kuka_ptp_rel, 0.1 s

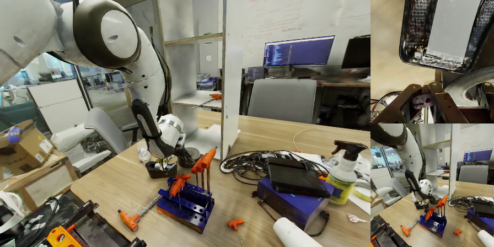R joints -1 55 6 -100 -100 154 132, 669 26 32, 46 -34 -82, 60 80 0, 31. Camera 134 -344 553, 73 54 -42, 56 -82 -8

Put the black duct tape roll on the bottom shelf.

PTP_REL {A1 -0.10, A2 -0.80, A3 0.08, A4 -0.62, A5 0.28, A6 0.13, A7 -0.34}
GRIP(0.0)
